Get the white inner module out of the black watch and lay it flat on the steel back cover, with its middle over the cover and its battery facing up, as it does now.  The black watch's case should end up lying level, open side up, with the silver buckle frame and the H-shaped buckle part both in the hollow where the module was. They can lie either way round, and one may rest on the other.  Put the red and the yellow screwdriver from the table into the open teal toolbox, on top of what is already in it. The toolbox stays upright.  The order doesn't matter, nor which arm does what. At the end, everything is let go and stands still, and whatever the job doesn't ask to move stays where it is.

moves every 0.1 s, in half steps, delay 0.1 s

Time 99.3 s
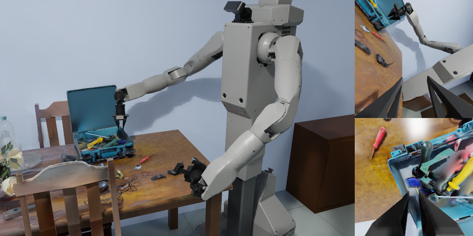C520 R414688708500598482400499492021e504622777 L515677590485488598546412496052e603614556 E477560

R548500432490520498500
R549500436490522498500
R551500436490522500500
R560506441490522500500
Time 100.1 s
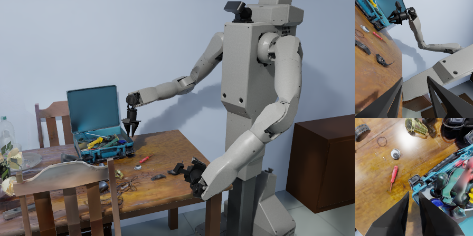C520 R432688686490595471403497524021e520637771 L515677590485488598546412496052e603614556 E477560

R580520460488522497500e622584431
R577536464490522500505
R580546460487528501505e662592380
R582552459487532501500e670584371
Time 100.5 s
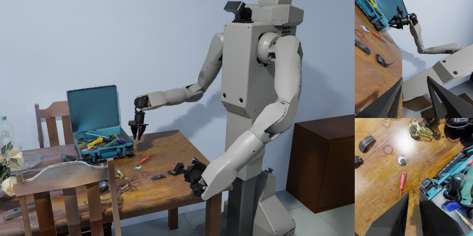C520 R440691681486593467406497533025e535648762 L515677590485488598546412496052e603614556 E477560

R572570468487534501515e668574363
R560582476487534501514e658562360
R546584482487534501509e644550361
R538582489489530501500e626538366
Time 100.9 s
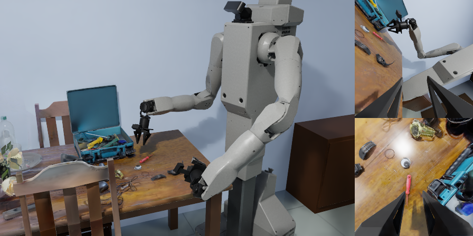C520 R445697678481592465410498544039e550656749 L515677590485488598546412496052e603614556 E477560

R532574489490526500500e607528378
R529568493492518498500e584518395
R525556492494512499500e562510417
R518542492497506497500e540504438
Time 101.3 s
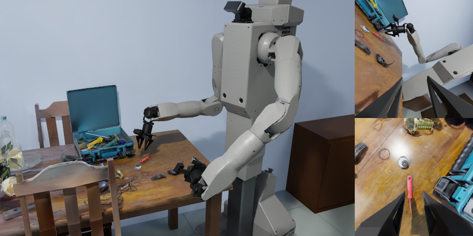C520 R448707678475590464415498553039e561659736 L515677590485488598546412496052e603614556 E477560

R513524491
R503512495
R493506502
R495508503e507498473
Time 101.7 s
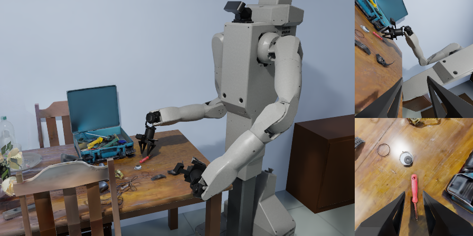C520 R450712676477590463416500554039e566660729 L515677590485488598546412496052e603614556 E477560

R500506502e508498475
R503500495
R507496489
R500496498
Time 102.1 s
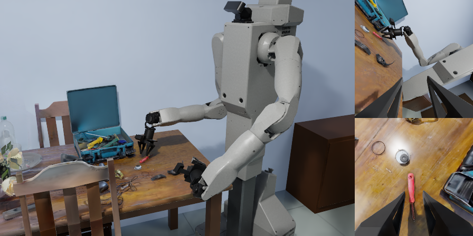C520 R449713677476590464416499554039e566660727 L515677590485488598546412496052e603614556 E477560

hold
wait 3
R508510508500496500500
R514518512500492500500
R517524515500490500500
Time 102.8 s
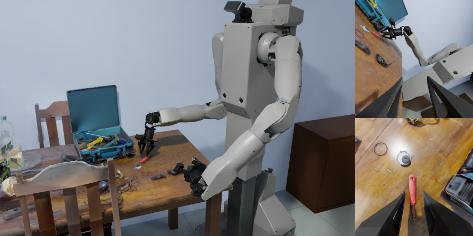C520 R450713677476590462414499552039e567660727 L515677590485488598546412496052e603614556 E477560

R517524516500492498500
R509520513
R503516505
R501516502e505498489
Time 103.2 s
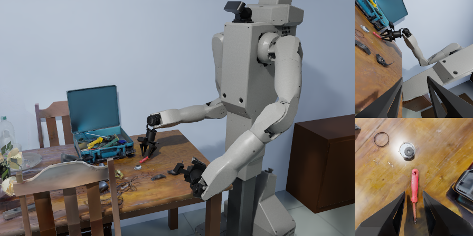C520 R452718679479590461412500548039e568660729 L515677590485488598546412496052e603614556 E477560

R501516502e505498487
R500514500
R503510497
R502506499
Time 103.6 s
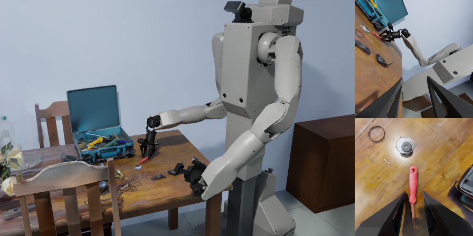C520 R452721680479590461413501549039e568660728 L515677590485488598546412496052e603614556 E477560

hold
R500500500500500500461
R500500498500500500461
R500500498502500500475
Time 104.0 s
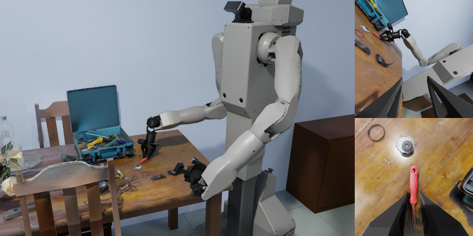C520 R452721680479590461413501549016e568660728 L515677590485488598546412496052e603614556 E477560

R500498500502502500485
R500498500500500500485
R500498500500500500485
hold
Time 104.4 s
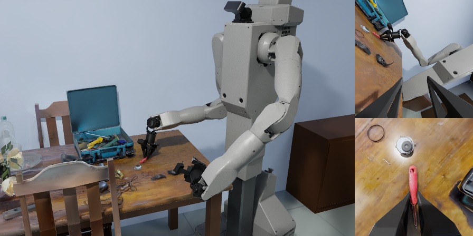C520 R452721680479590462413500549016e568660728 L515677590485488598546412496052e603614556 E477560

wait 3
R500458500
R500420500
R499386498
R492376506
R468388519503492503490
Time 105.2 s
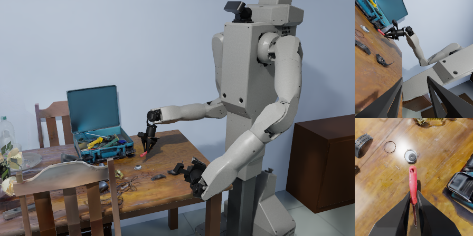C520 R453703678480590461413502549016e565660731 L515677590485488598546412496052e603614556 E477560

R448404528504484501490e426492531
R426438539508478502490e408488522
R416452533505474503490
R428470523506472501490
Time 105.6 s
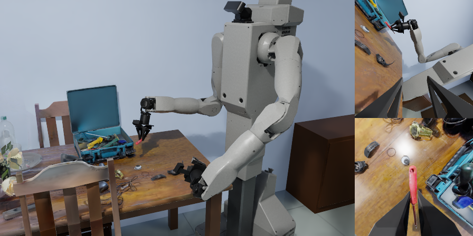C520 R442691683486591461407501536016e552658738 L515677590485488598546412496052e603614556 E477560

R429476536506474500490
R429476544506474500490
R431478545506474500490
R436478550508474502490
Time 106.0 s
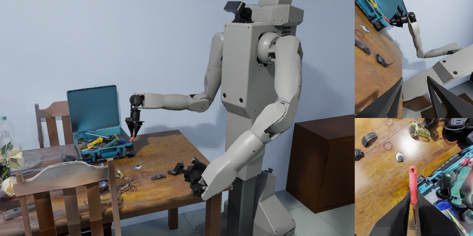C520 R430688691494593463402501518016e536653744 L515677590485488598546412496052e603614556 E477560

R441482553508474502490e423452568
R449488557506474501490e428448575
R449492572508472502490e434446576
R449496588510472502490
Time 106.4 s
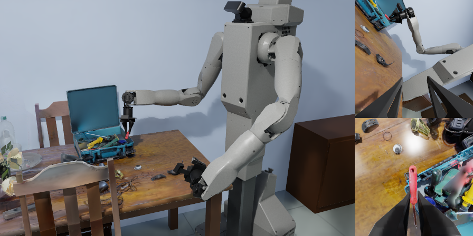C520 R423688699502594466400501498016e523646753 L515677590485488598546412496052e603614556 E477560

R450492584510476502490
R459492572508476502490
R465496566506474501490e455446555
R469500566506474501490e456442559
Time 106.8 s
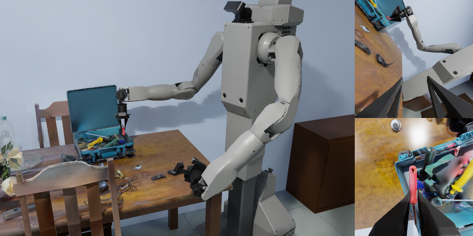C520 R415687712506595470402500481016e514638763 L515677590485488598546412496052e603614556 E477560

R464502580507472504490e457440555
R454496592509474504490
R458494578507476504490
R471522549503484503490
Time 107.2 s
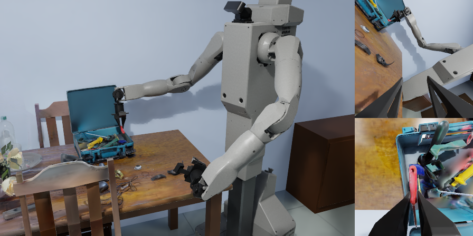C520 R408689728509597477407500463016e508630769 L515677590485488598546412496052e603614556 E477560

R485546527501492502490e483480504
R497548514e489486503
R501538511
R494526507
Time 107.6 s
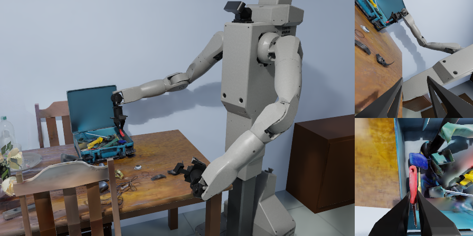C520 R407699731511597478409501459016e505628769 L515677590485488598546412496052e603614556 E477560

R492524500
R497522497
R501516494
R501512494
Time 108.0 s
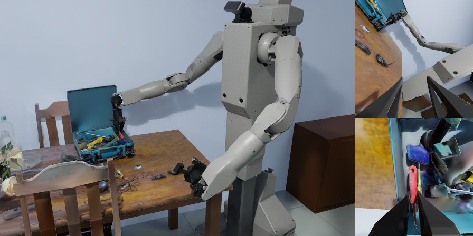C520 R406703732510597478409500460016e504628768 L515677590485488598546412496052e603614556 E477560

R499510498
R499510498e492492498
R499512498
R498512500
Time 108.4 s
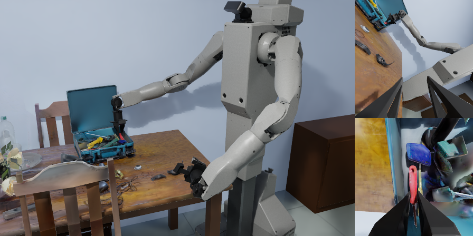C520 R407707731510597479409501459016e504629767 L515677590485488598546412496052e603614556 E477560

R496506501
hold
hold
hold
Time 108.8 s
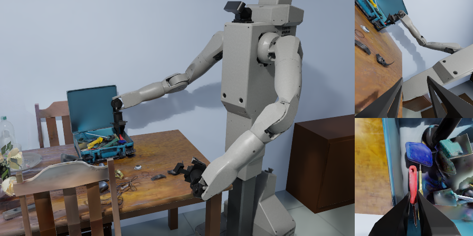C520 R406707731510597478409500459016e504628767 L515677590485488598546412496052e603614556 E477560

R498496501
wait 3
R500498500500500500514
R500498500500500500510
R500498500500500500508
hold
hold
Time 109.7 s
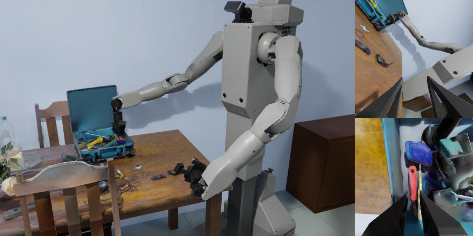C520 R406707732509597478409500459025e504628767 L515677590485488598546412496052e603614556 E477560

hold
R500468498
R500442498
R501418496
R502412500
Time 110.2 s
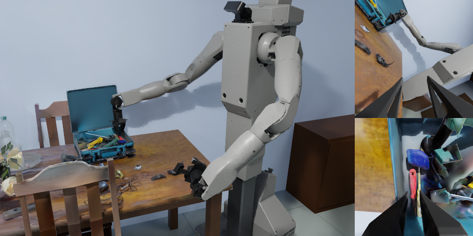C520 R406699730510597477409500459025e504627770 L515677590485488598546412496052e603614556 E477560

R516424485
R529438468e506476541
R534456463e505476536
R532470469
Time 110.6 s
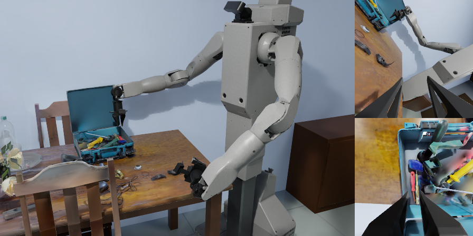C520 R410685724509597477409499459025e505624776 L515677590485488598546412496052e603614556 E477560

R516482487
R507494498
hold
hold
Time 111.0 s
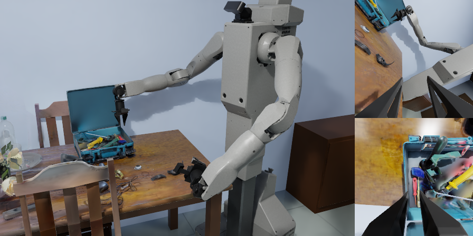C520 R412684722509597477409499458025e506623778 L515677590485488598546412496052e603614556 E477560

R501498502
R501498502
hold
hold
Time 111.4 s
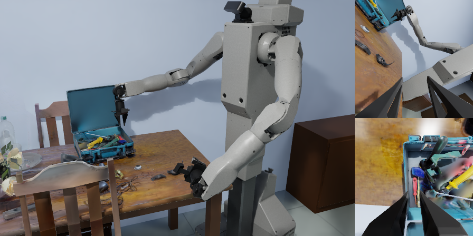C520 R412684722509597478409499459025e506623778 L515677590485488598546412496052e603614556 E477560

hold
hold
hold
hold
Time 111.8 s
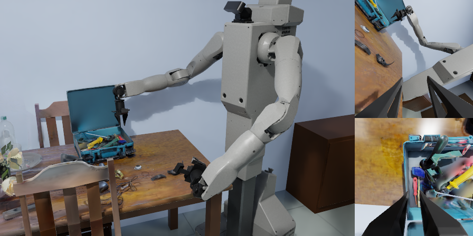C520 R412684722509597478409499459025e506623778 L515677590485488598546412496052e603614556 E477560

hold
hold
hold
hold
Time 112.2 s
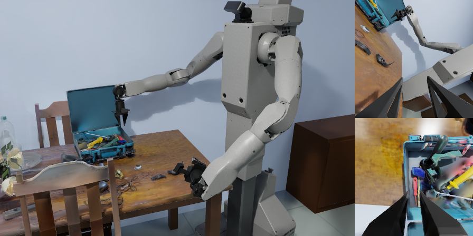C520 R412684722509597478409499459025e506623778 L515677590485488598546412496052e603614556 E477560

done
